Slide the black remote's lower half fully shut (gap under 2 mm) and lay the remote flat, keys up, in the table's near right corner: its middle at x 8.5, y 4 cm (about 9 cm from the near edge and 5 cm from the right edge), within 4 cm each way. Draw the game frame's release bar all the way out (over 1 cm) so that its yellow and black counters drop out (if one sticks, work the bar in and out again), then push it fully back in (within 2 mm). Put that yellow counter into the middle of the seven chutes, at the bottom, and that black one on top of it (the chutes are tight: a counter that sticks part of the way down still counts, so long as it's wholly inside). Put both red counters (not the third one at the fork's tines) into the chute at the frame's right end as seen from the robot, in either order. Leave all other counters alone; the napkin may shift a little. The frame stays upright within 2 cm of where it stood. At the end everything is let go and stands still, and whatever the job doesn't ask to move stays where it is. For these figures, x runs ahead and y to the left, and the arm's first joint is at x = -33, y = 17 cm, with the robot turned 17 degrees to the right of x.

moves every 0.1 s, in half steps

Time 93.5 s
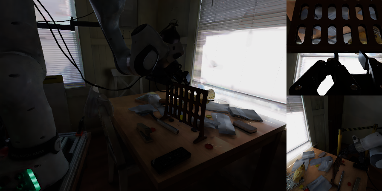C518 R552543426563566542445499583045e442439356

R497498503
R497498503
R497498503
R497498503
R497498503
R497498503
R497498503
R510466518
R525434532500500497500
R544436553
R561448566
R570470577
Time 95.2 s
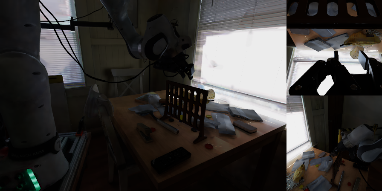C518 R559539442552577536444499583045e444441363

R523510549470494538500
R521516545469496539500
R518526542469498539500
R515530542469500539500
R514536541470502540500
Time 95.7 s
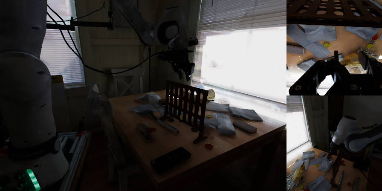C518 R557544447527594520442499581045e449445370

R511540541470502540500
R508544541470504540500
R505548544470504540500
R501556545471506542500
R497564547471506542500
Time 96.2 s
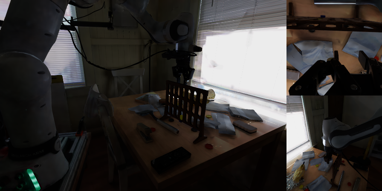C518 R553553449500600500443500582045e459456381

R497576541473506540500
R497586535474504539500
R504572531482504530500
R505574524487502526500
R502576518488502524500
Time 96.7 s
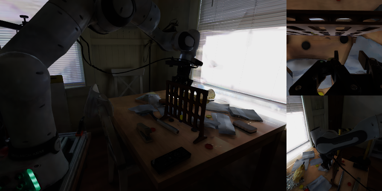C518 R550568451478596483445502583045e471475392

R495582514488502524500
R498564517492502517500
R496568516493502516500
R490572513493502516500
R485574510495502517500
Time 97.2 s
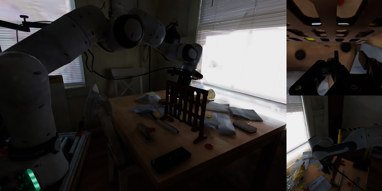C518 R548582449467591476444502583045e478491395

R489564512496502513500
R489558512497502511500
R489548512497502509500
R489540512499502507500
R489534512500502506500
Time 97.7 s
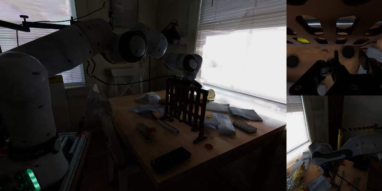C518 R545593448462588472444502583045e480503397

R489528512500502506500
R489522512502504504500
R490518513502504504500
R490516513
R490516513502502504500
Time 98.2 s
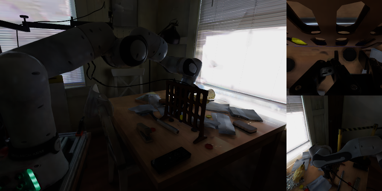C518 R544598447460587471445502583045e481506397

R490516513
R492512514
R493508513
R496502516
R496500516e503524500
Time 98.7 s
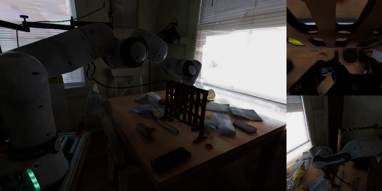C518 R543600446459586471444502583045e481507397

R496500516
R496500516e503524500
R497500511e504524498
R499500507e504522498
Re504518498
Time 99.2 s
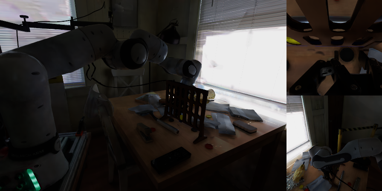C518 R543599448459587472445500584045e481508397

Re503516500
Re503512500
Re500510500
Re500508500
Re500508500
Re500508500
R498508496499500501500e500512500
R496516493e503518500
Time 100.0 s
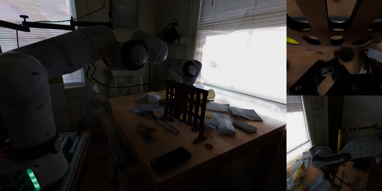C518 R543600448458586473445500584045e481509397

R497522492497500503500
R497524492e503522500
R498520493
R501518496
R504518498
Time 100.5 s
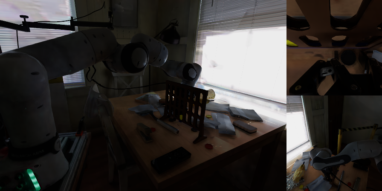C518 R542603447456585471445500584045e482512397

R503518500
R504516501
R504512501e500518500
R506506503
R506504503e500512500
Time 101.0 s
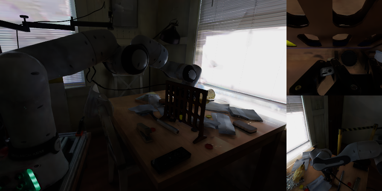C518 R541605447456585471446500584045e482513397

R507504501e500512500
R507504501e500512500
R507504501e500512500
R506504503e500512500
R504504501e500512500
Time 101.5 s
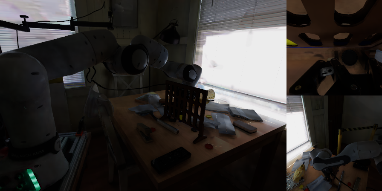C518 R542605447456585472446500584045e482513397

R503504503
Re500510500
Re500510500
Re500510500
Re500510500
Re501510499
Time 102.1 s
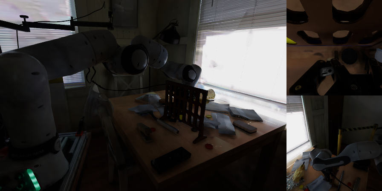C518 R542605447457586472446501584045e482513397

Re501510499
Re501510499
Re501510499
R500500497499500501474e500510500
R499500499499500501474e500510500
R499500499499500501478
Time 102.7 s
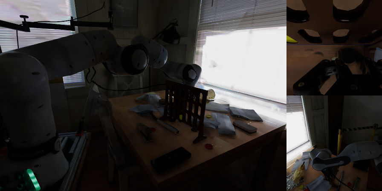C518 R543605448457586472445501584031e482514397

R497502497499500501488
R496502496499500501488
R496502496499500501489
R496502496
R496502496
R496502496
R497502497
R497502497
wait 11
R510456507504500496490
R520410514507500490490
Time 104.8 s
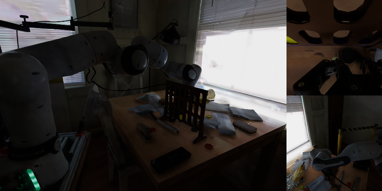C518 R543605447457586471445501584031e481512397

R536366520512500481490
R546328527518500475490
R533354520515500481490
R530352506519500477490
R532356495522500471490
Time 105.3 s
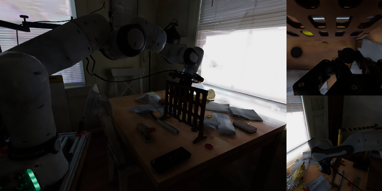C518 R551583451469593479446500584031e478495396

R535350486524500463490
R529338478527500460490
R520346473529498455490
R510362469530496454490
R503384467530496454490
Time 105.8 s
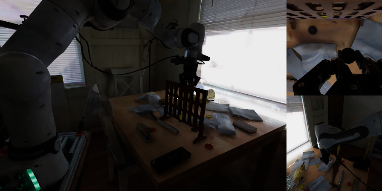C518 R563560450494600496447500585031e468468388

R498402468530496454490
R496414469531494452490
R495418473531494452490
R492422473531494450490
R488422475531496450490
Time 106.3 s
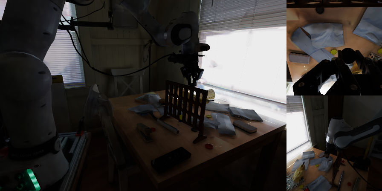C518 R568550445523596514447500585031e456451377

R484426476531496450490
R481428476531496450490
R478430477531496450490
R475434477531496450490
R468436475531498450490
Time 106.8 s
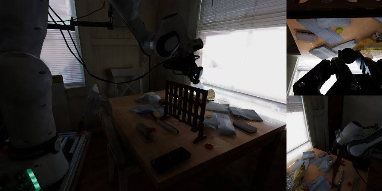C518 R569544439551581530448501585031e449444368

R465436473533498451490
R450440469527496460490
R440440462522494465490
R448440470515494476490
R443444479511494486490
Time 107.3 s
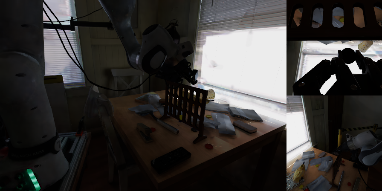C518 R563542431565565539448501585031e448442361

R445444489508494491490
R446446493507496493490
R458448498507496493490
R462450502507496493490
R466452504507496493490
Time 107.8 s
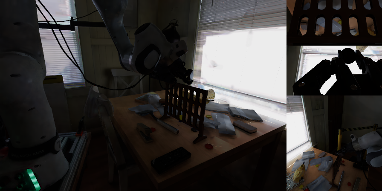C518 R556541427565565540447501585031e443439357

R470454502507496493490
R472454504506496494490
R473454505506496494490
R476454505507498493490
R476454505507498493490
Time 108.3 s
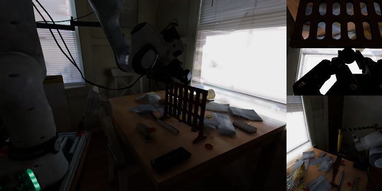C518 R553541425565565541446501584031e440438356

R479454508507498493490
R485454510506498494490
R490454513506498494490
R492454514507496493490
R493456516506496494490
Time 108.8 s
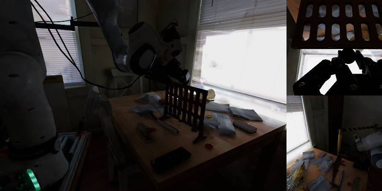C518 R551541424565564541446500584031e439438355

R495456514506498494490
R495462511506498494490
R495472509
R496488504
hold
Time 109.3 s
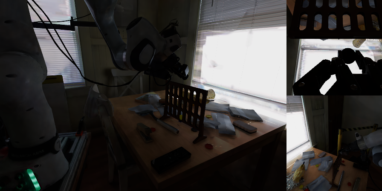C518 R550535426566561543445500584031e436437354

hold
R501504501
R503504503
R503502503
R503502503
R503502503
R503504503
R503504503
R503504503
R503510503
R504516504499500501490
R504518504
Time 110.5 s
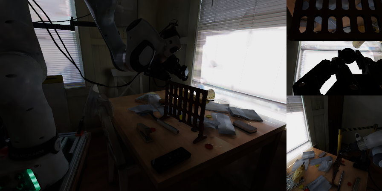C518 R550537426565562544445499583031e437437354

R504520504497500503490
R506518506
R507518507497500503490
R509512505
R509506505
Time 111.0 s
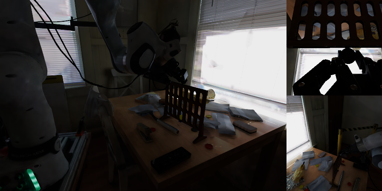C518 R550540426564563543445499583031e439438355

R510502504
R510498504
R510498504
R510498504
R507498504
R506500503
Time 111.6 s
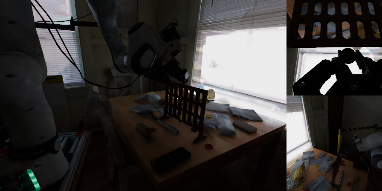C518 R551540426564563543445499584031e439438355

hold
hold
hold
R496502502
hold
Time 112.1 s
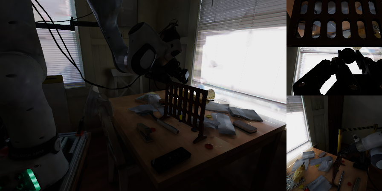C518 R551540427564563543445499583031e440438355

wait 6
R500500497
R500504497
R500508494500500503490
R498510496
R501510499
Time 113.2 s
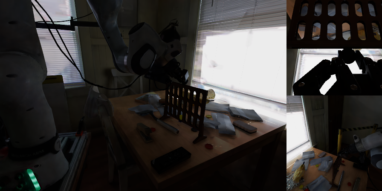C518 R551541426564564542445500583031e440438355

R506510503
R509510505
R510510507
R507512504
R501514501500500503490
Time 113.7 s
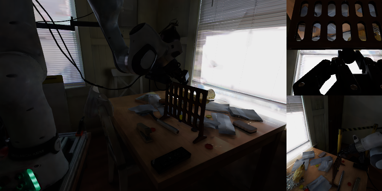C518 R551541427564564542445500583031e440438356

R500512500
R499512499
R499512499
R499512499
R499512499
R499512499
R499512499
R500512500
R500512500
R500512500
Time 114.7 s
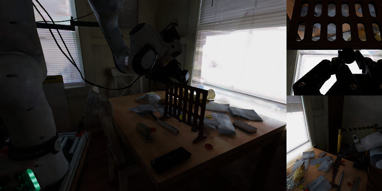C518 R551542427563564543445499583031e441439356

R500512500
R499512499
R500504500
R499504499
R499504499
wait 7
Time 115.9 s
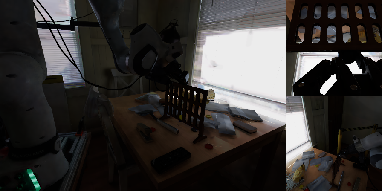C518 R551543427563565542445499584031e441439356

R499502499500500500515
R499502499500500500515
R499502499500500500514
R500498500501500499505
R501494499
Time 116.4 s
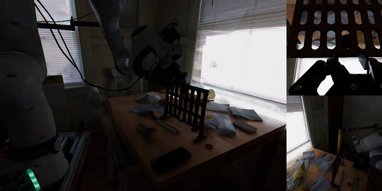C518 R551546427562567542445499583045e442439356

R503484500
R504476501
R503476503503500494500
R503476503
R500480503
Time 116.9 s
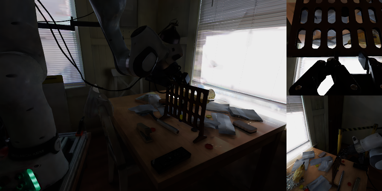C518 R551544426563565542445499583045e442439356

R499486501
R497494500
hold
R497504500
R497504500
R497504500
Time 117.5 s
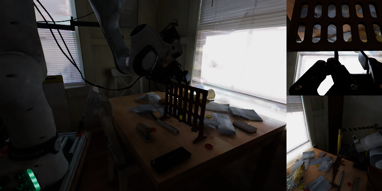C518 R552542427563565543445499584045e442439356

R497504500
R496504502
R496504502
R497504500
hold
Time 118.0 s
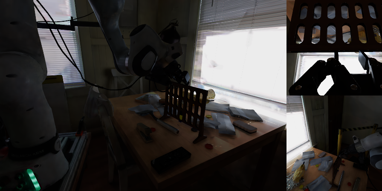C518 R551543427563565542445499584045e441439356

hold
hold
hold
R471480481499502501500
R445460462497504503500
R421462447494504506500
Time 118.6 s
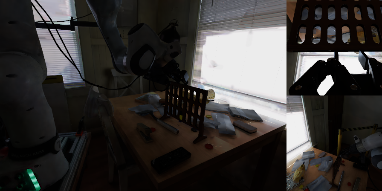C518 R548541425563565542445499584045e438438354

R405472437493506510500
R398484436490506513500
R404502445485506524500
R413514456481504534500
R428518471478504540500
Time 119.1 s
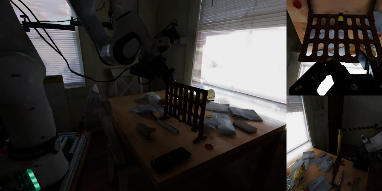C518 R532542416554577534445502584045e420435346

R441520480479502543500
R454522484477506544500
R466526487479508546500
R477528484483514544500
R482534478487522543500
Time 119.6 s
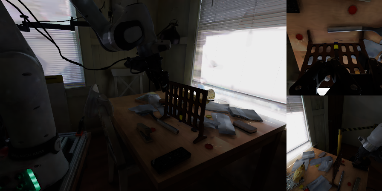C518 R521548412530593520448498585045e416435341

R491540472493530540500
R496544469495536540500
R498546470498542540500
R499546472500544538500
R498546476500544538500
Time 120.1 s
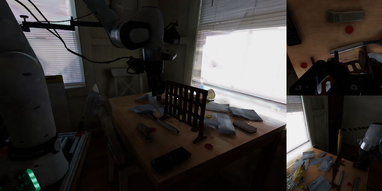C518 R515557406508598516467488594045e421435343

R497544477498544537500
R497544483500544538500
R498544484500544538500
R500544489498544540500
R503544491498544540500
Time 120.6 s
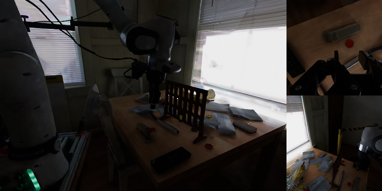C518 R509564404488598518494481598045e428435347

R506544497498544540500
R507544498498544540500
R511546503500542541500
R513546504500542541500
R519544509501542542500
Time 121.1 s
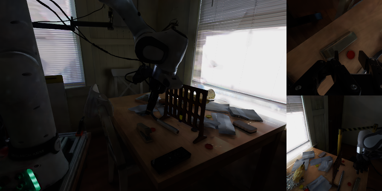C518 R505571406469591527521479595045e438438353

R522544512500542544500
R525544518500540544500
R529544522501540545500
R533542526503538544500
R538542527504538545500
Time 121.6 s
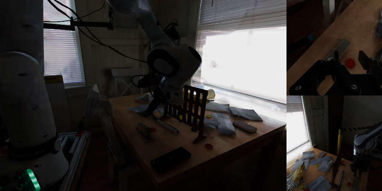C518 R505577412454579541546482587045e451443359

R542540529504538545500
R546540530505536547500
R548548531504534545500
R547554528503530541500
R542554523501524534500
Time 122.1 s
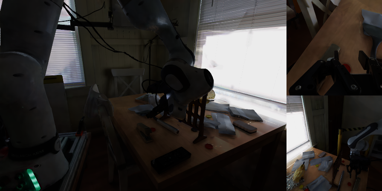C518 R509582419446563556565488575045e464452364

R531554513498516526500
R526550505496510518500
R521542501493508513500
R518536498493506510500
R518532495493506510500
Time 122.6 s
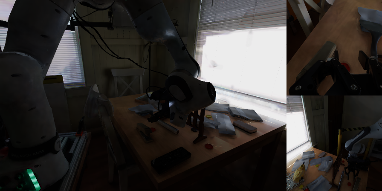C518 R511589422445559559568492573045e471458367

R517532494495506509500
R517532491495506509500
R517534491493506507500
R515530490493506507500
R515524490494504506500
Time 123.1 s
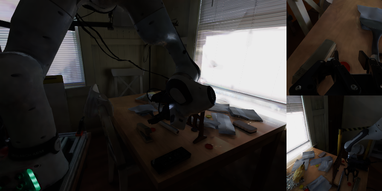C518 R511592423444558559569493572045e473460368

R517520488494504506500
R517518488494504506500
R515516487494504506500
R514516485494504506500
R511516488494504506500
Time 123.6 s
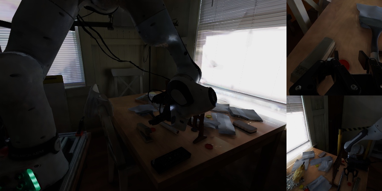C518 R512593423445558560570493571045e474461368

R507512490494502506500
R503506494
R497500497
R496496499
R496494499
